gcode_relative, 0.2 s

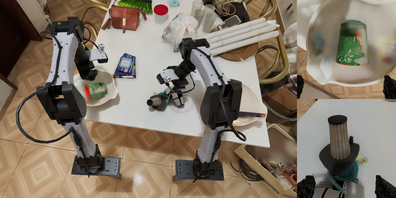R 339 -74 157, -17 48 -86, 86 51 11, 66. L 377 281 207, 8 0 -100, -88 -47 -7, 90. Camera -91 6 858, 46 0 -89, 4 -100 1

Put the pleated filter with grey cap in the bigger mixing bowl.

T1 G91 G1 X0.6 Y4.7 Z-0.3 A0.0 B0.0 C1.4 S65.0
T2 G91 G1 X0.0 Y0.0 Z0.0 A0.0 B0.0 C0.0 S90.5
